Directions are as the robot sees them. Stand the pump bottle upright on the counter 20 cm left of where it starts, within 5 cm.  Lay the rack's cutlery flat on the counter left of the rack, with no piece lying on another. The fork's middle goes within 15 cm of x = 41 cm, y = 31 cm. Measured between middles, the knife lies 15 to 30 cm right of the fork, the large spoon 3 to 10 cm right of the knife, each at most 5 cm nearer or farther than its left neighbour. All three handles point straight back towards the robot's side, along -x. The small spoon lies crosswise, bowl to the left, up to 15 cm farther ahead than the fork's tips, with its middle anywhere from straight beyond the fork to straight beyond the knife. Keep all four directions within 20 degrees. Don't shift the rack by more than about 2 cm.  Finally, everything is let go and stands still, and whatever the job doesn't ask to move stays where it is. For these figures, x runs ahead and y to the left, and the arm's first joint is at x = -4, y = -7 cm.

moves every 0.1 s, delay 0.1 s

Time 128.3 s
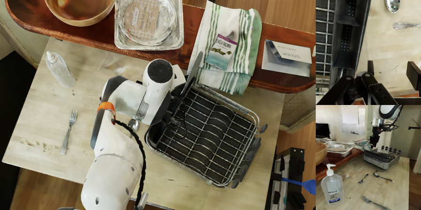C573 R499820355494599514406490533046e468713240

R538504529512501497500
R538506529512502496500
R538506531512502496500
R538505532512501496500
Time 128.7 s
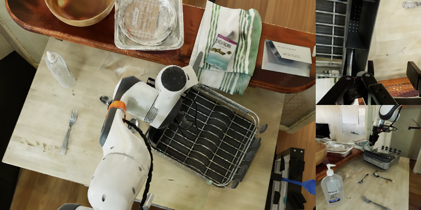C573 R510820360496597525407487534046e470713241

R538504533512501495500
R539503534513501495500
R537503534512501495500
R528504529509500496500
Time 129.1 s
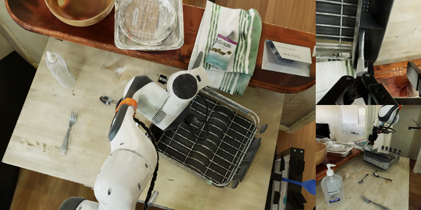C573 R520820366499593536407486534046e472715244

R525504527508500496500
R523503527508500497500
R522503526508500497500
R521503524507500497500
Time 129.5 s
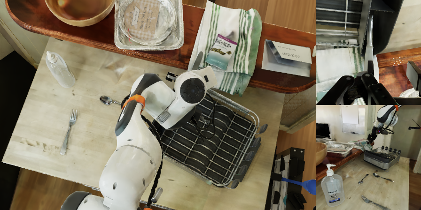C573 R526820370500591542407484534046e474717247

R516504521505500497500
R514503520504500497500
R512503519504500497500
R513503519505500497500
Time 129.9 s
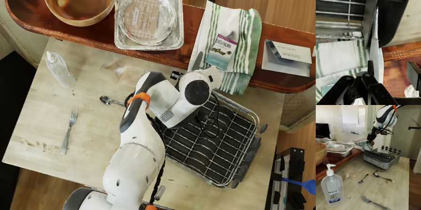C573 R529820372501589545407484534046e475718248

R514503519505500497500
R515504519505500497500
R514504518504500497500
R511504516503500497500
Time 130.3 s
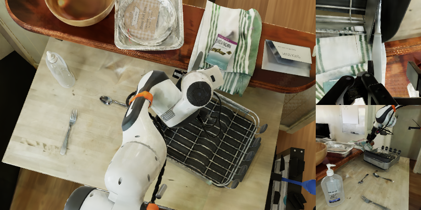C573 R531820373502588548407484534046e476719249

R508503515503500498500
R506503514502499498500
R506503514502499498500
R506503513502500498500
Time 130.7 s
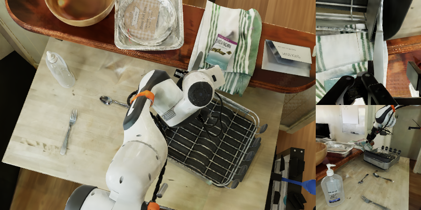C573 R532820374502588548407484533046e476720250

R506503511
R504503508
R502502504
hold
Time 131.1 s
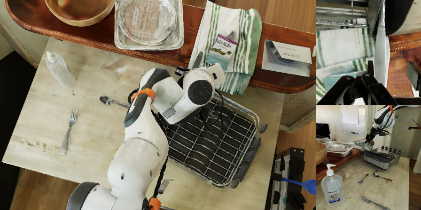C573 R533821377504587549407485534046e477721252

hold
R499498499
R499498498
R499499498
R499499498
R499499498
R499499498
R499499498
R499499498
R499499498
R499499498
R499499498
R499499498
R499500498
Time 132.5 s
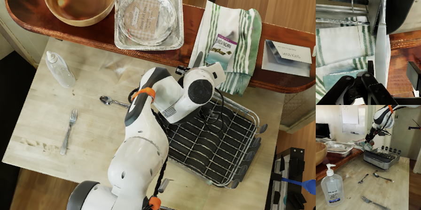C573 R534821378504587550407485533046e477721252

R499500498
R499501498
R499501498
R499501498
hold
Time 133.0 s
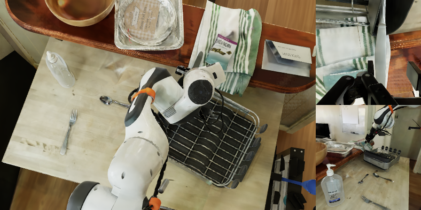C573 R533821377504587550407485534046e477721252

hold
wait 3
R502507507
R504514513500502500500
R506522519
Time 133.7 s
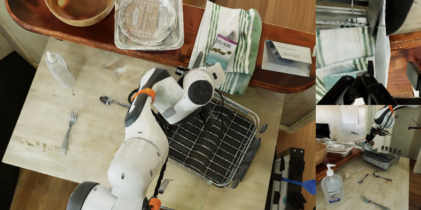C573 R533821377504587549407485534046e477722253

R509527525501503500500
R511523525501503499500
R512523525501503498500
R512520525501503498500
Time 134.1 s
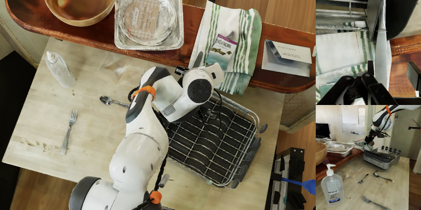C573 R533827380504587549408485535046e478725256

R510518524502503499500
R509517522502503499500
R509515520502503500500
R508514519
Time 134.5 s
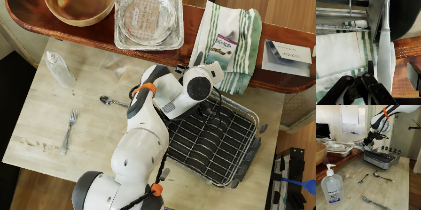C573 R534831383504587549408485536046e478728260

R508513518
R508510516
R507510516
R507511516
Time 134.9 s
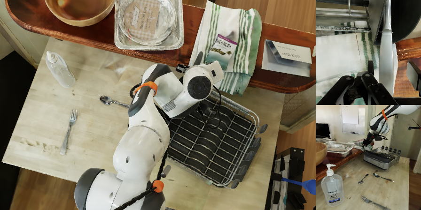C573 R535834384504587549408484536046e479730261

R507510516
R507509514
R507507513
R506505512
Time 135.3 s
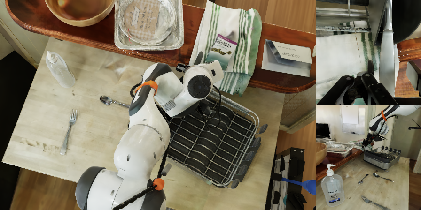C573 R535835385504587549408484536046e479731262

R506504512
R506504511501501499460
R505505510501501499460
R504504507501501499460
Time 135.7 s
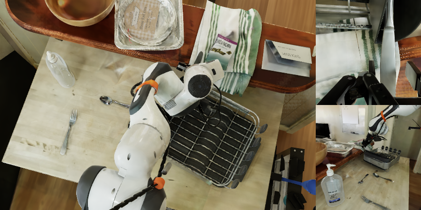C573 R536835387505587550408485536034e480732263

R502503504500501499466
R500500502500501500475
R499499500500500500479
R499499500500500500479
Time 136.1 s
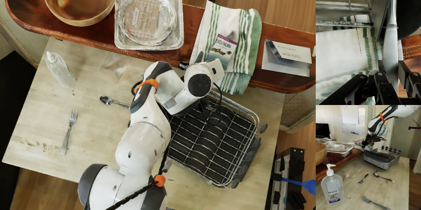C573 R536836388506586550408485537020e480734264

R499499500500500500479
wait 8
R501490503
R503480505
R504468507497500500490
R505461505493500500490
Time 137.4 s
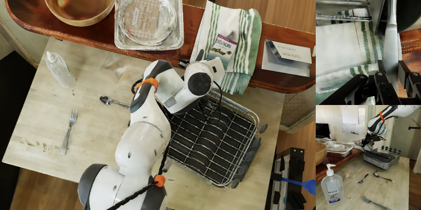C573 R537833391506586551409484537020e480734264

R506455503486502501490
R505451501481503502490
R506453499478503501490
R508457499476503500490
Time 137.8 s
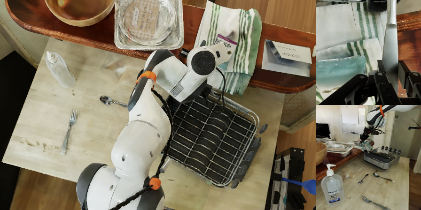C573 R537818392504592538409487540020e479734265

R510475500482503499490
R510491502488502498490
R511504501493501498490
R511508498495501498490
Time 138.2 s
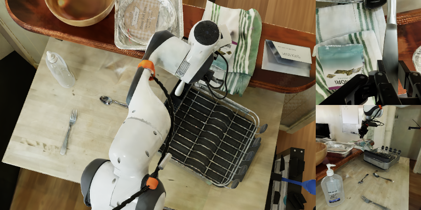C573 R536811394504596527410492543020e480738268

R510505495496501498490
R509501493496501498490
R506498494
R503498496
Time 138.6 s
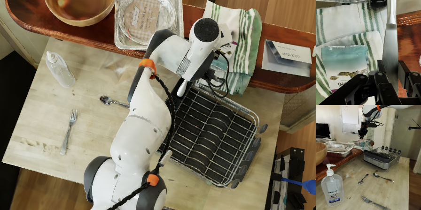C573 R539812393506597524410495544020e481741270

R501499497
hold
hold
hold
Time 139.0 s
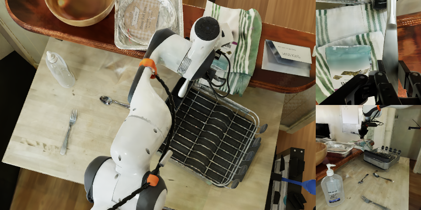C573 R539812392506597523410495544020e481741270

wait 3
R488500497497499502490
R478500494493498503490
R467500492490496504490
R460498493489496504490
R458499494488495504490
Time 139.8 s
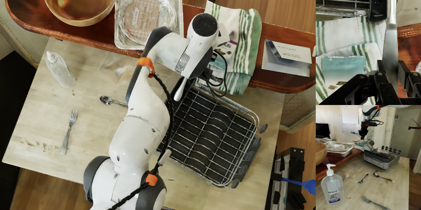C573 R532812389502599514409496542020e480742270

R459501494488495504490
R461505494489495504490
R463507493490496503490
R464510491490496503490
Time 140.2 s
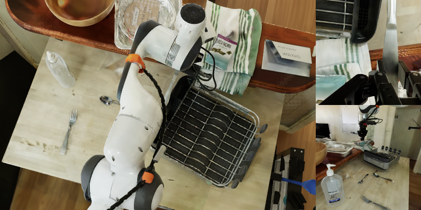C573 R520813385497600501408497538020e478744272

R464511490491496502490
R464514489492496502490
R465515487493496502490
R466518484494497502490
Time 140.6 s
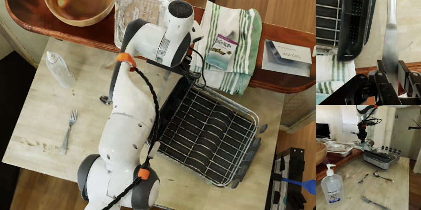C573 R510817382496600492406499535020e475745273

R467521481495497502490
R468522477496498502490
R468522476497498502490
R469521475499498502490
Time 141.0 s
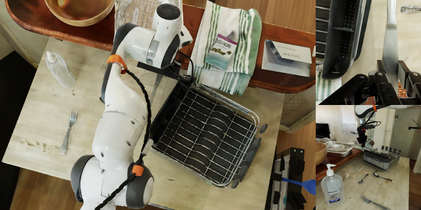C573 R502825377495599485406500533020e471743273

R469521474499498502490
R469521473
R469522472500498502490
R469522472
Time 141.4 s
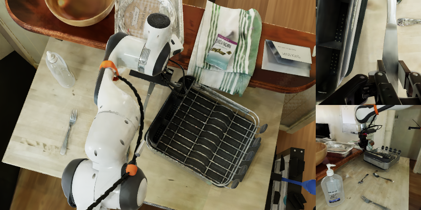C573 R495833371495598483405501531020e467739270

R469522472500498502490
R469522472
R469522472500498502490
R469522473
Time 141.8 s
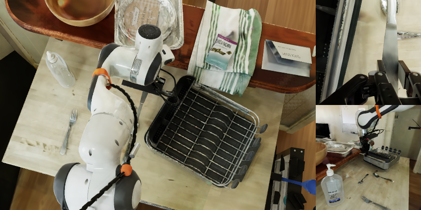C573 R488841365495598481405501530020e464736268

R469521473500498502490
R470521473
R470521473500498501490
R471521473
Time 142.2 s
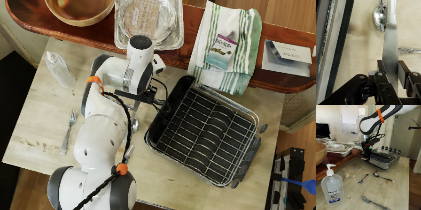C573 R481849359494597478404500528020e461734266

R471521474500499501490
R471521474
R471521474500498501490
R471521474
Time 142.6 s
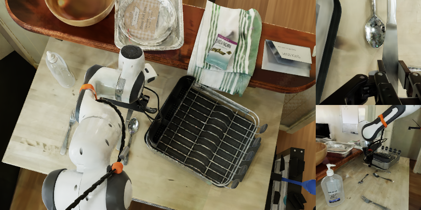C573 R474858353494597476404501527020e458733266

R471521474
R471521474501499502490
R471520474500499502490
R472520475
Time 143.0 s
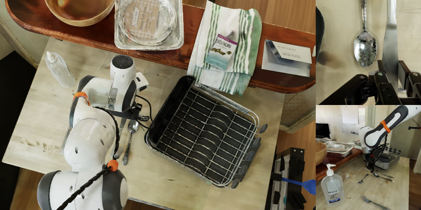C573 R467866346495596474403502524020e456733265

R474519478501499502490
R478515483
R482514487
R486514490
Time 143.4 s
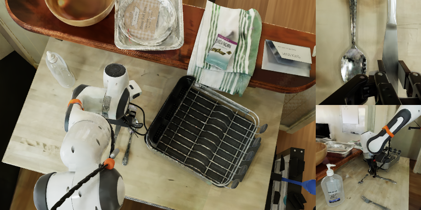C573 R462871341496596473403502522020e454734265

R488512493
R490513495
R491512498501502502490
R492512499501502502490
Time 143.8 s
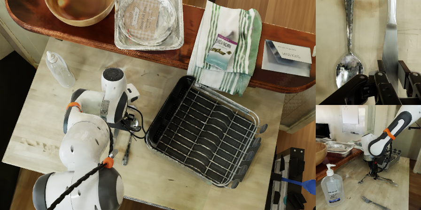C573 R461874339496596473402502522020e454734266

R492513500502502502490
R492510502502502502490
R492510502502501502490
R492510502502501502490
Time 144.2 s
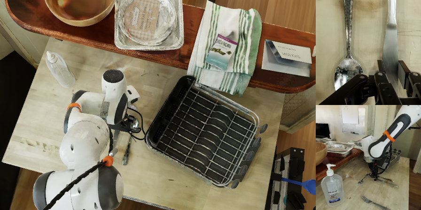C573 R461877338496596472403503522020e453735267

R492508503502501503490
R492506503502502503490
R492504504502502503490
R493503504502501503519
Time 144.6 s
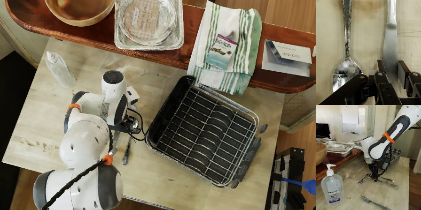C573 R461879338496596472403503523020e453736267

R493503504502501502519
R493503504502501502519
R494503503502501502512
R496502502
